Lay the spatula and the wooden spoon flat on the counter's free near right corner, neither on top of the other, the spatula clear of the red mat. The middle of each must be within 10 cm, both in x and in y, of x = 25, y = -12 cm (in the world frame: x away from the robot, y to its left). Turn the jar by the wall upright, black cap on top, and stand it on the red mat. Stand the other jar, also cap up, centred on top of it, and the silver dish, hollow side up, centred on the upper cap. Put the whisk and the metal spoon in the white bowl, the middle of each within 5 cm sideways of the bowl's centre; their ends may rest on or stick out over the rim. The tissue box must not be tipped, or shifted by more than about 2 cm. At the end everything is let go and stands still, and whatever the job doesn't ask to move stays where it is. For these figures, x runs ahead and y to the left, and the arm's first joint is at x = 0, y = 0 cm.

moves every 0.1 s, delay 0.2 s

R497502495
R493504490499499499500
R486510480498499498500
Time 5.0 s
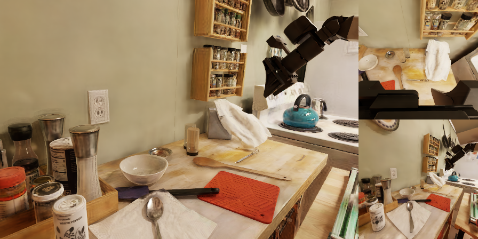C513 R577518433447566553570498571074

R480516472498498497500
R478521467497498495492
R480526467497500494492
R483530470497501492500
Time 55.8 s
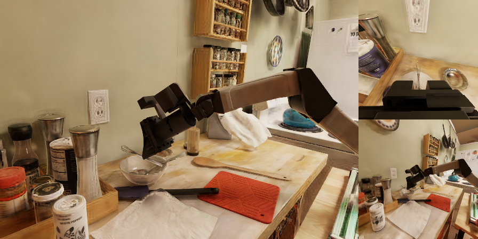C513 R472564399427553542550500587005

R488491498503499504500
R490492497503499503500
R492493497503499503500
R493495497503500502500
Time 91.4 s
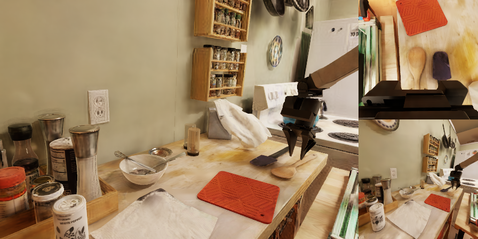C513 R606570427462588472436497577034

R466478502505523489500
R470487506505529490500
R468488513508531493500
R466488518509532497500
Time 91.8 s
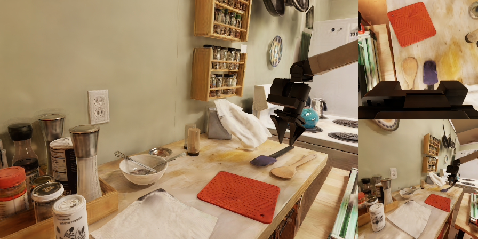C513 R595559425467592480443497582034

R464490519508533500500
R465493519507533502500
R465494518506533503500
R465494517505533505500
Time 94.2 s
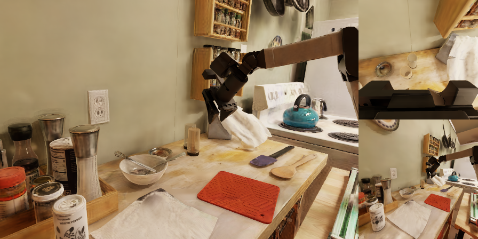C513 R531545443467569564585493552053

R471505513508517505500
R476507508506513504500
R482509505505511502506
R487510504504510501506
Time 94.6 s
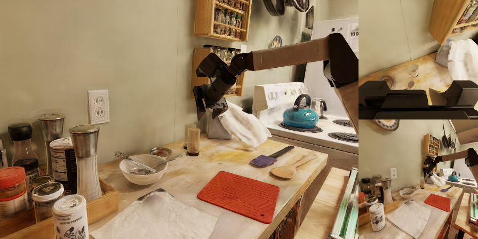C513 R523543447472561574593497538061

R486510505504510501500
R488512502503508500500
R490514500502507499500
R491515500502506499500
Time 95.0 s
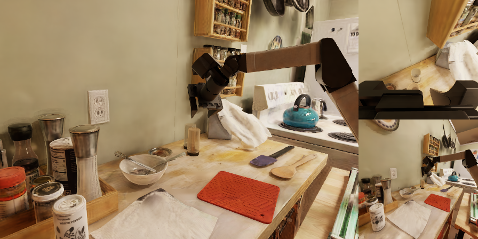C513 R518542450476556579596500530067

R490514500502506499500
R490515500502506499500
R491514499501505498500
R495515498500503497500
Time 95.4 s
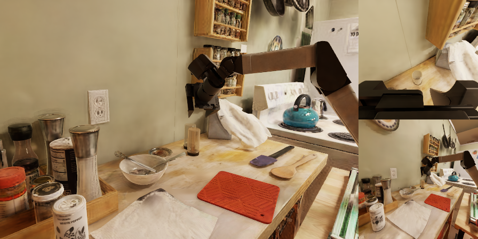C513 R516541451478552582597501525067

R497516497499502496500
R499516496499502496500
R498516496499501496500
R498516496499501496500
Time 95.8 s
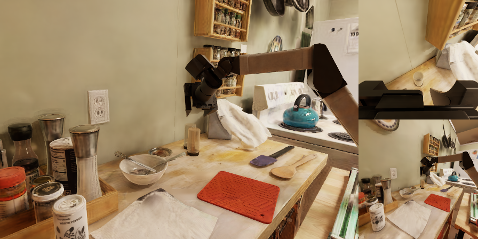C513 R515541451480551583597502522067

R498515496499501497500
R499511497
R500504499
R500498501
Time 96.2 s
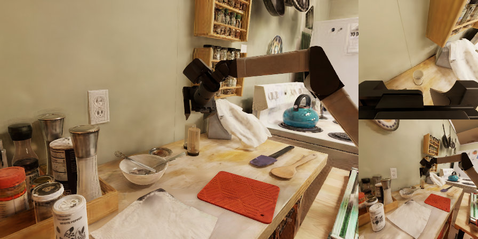C513 R514545451482552583598500522067

R499496502
R499497501
R500498501
hold
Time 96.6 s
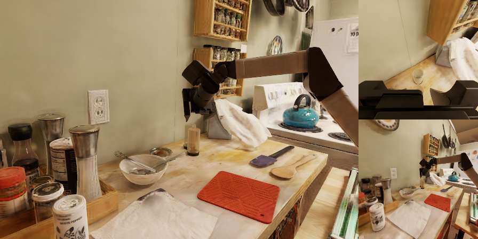C513 R514546450483553583598499521067

hold
R499504506
R498508511
R495516522
R492523531500501500500
R492521531
R491518530
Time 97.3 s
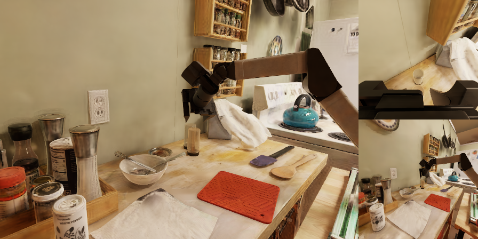C513 R514547452483553583598499520067

R490512524500498502500
R486507521500497504500
R487506518500497504500
R490507516500497503500
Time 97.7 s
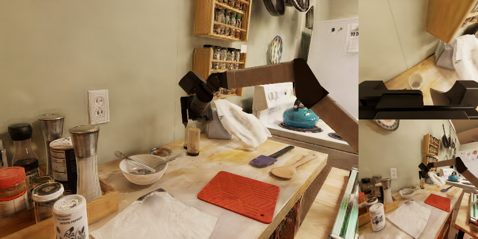C513 R514554460488553584598496517067

R491508515500497502500
R491507514500496502500
R491506514500496503500
R491505513500497503500
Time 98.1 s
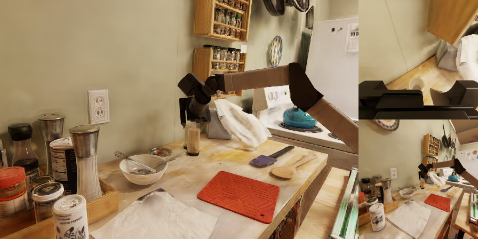C513 R513556464487553584599497517067

R491505513500497503500
R492506512499497502500
R493506509499497502500
R494504507499497502500
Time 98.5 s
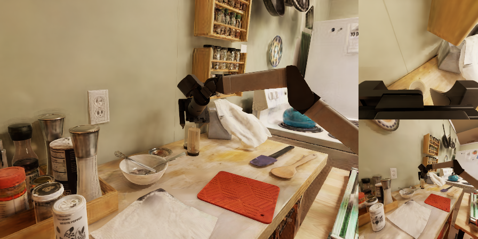C513 R512558467486552584598498517067

R495502506499497502500
R495502505499497502500
R495502505499497501500
R495502505500497501500
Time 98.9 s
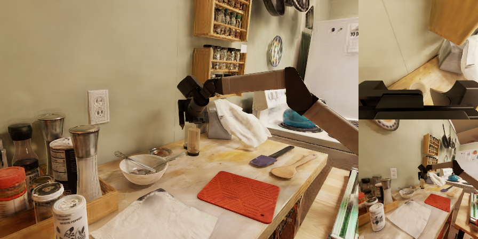C513 R511558467486552584598498517067

R496502505
R498502503
R498503501
R500504499
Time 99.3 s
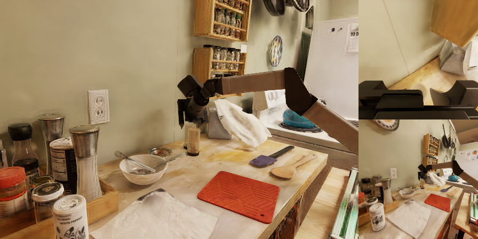C513 R510558468484552584598499519067

R501504498
R501505498
R502505498
R502505498
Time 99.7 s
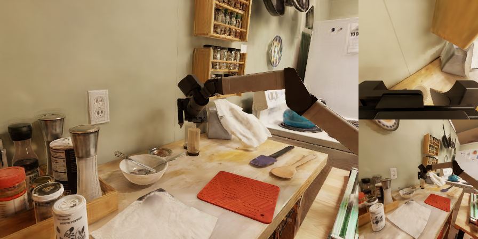C513 R510557469483552584598500520067

R502504498
hold
hold
hold
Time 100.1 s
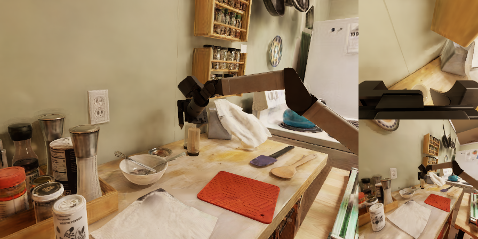C513 R510559469483552584598499520067

hold
R500499500500500500460
R500499500500501500460
R500499500500500500460
R500499500500501500460
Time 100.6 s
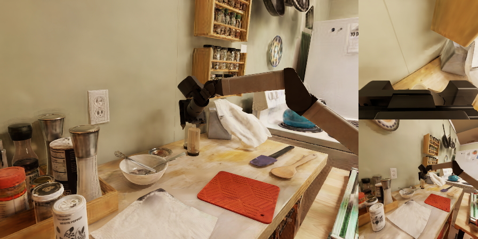C513 R510559469483552584598499520053

R501499500500501500460
R501499500500501500460
hold
hold
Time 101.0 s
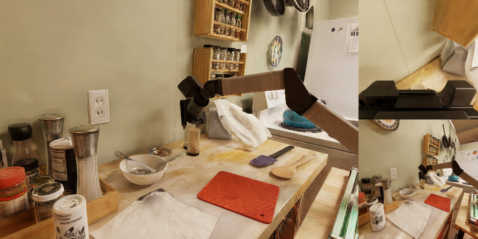C513 R510559469483552583598499520044

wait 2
R506483502501493500490
R511467504503485500490
R520461505501478499490
R528455508500473499490
R528453512500471502490
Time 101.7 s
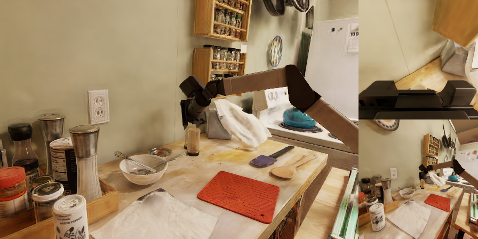C513 R512559468480554582597497525044

R526451511501470505490
R519449505502468506490
R513449499503467506490
R507452491504466504490
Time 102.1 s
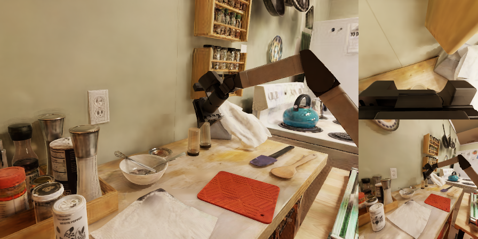C513 R527558471469563571589493545044

R505457485505466502490
R503463478504467498490
R503468473504468495490
R504473468502469492490
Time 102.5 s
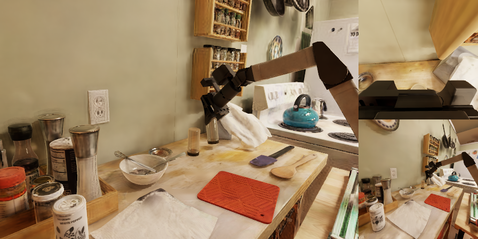C513 R533553469453567558574494567044

R505474466502470491490
R504472465502471491490
R501467466502471493490
R498465464502470494490
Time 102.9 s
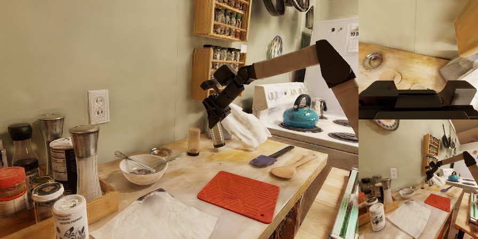C513 R536556462450576542553489584044

R498467463502470494490
R501473463500470494490
R503477463499470493490
R503480463498470493490
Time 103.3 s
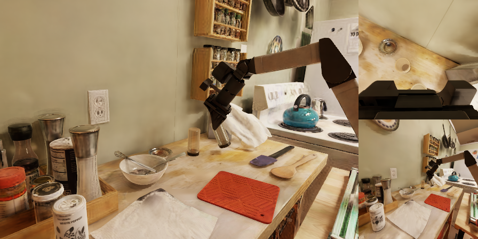C513 R537553453451583527530487595044

R503484463498470493490
R503491460497470492490
R504498458496470491490
R505502456496471489490
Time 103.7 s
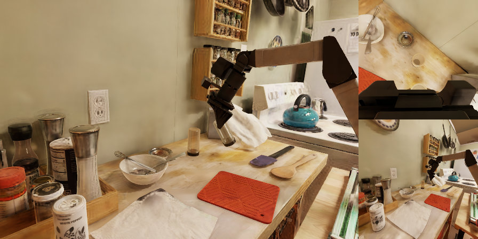C513 R539549444454588513504488599044

R506503455497472489490
R506503453498473488490
R506502453500474488490
R506504453502475487490
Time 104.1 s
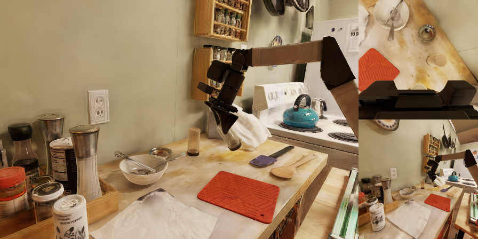C513 R541552432465594498478494597044

R507505456505476486490
R509506460509478485490
R511508462512479484490
R513510465514480484490
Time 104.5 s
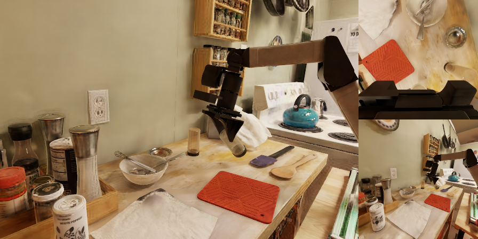C513 R542554416479597491455499589044

R515512467515481483490
R516512470516481483490
R514511472516482484490
R514510474517481485490
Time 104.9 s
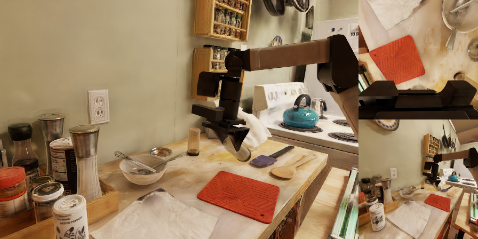C513 R543556404493600498439498579044

R514509475517481485490
R514508476517480486490
R513507477518480486490
R513507477518479487490
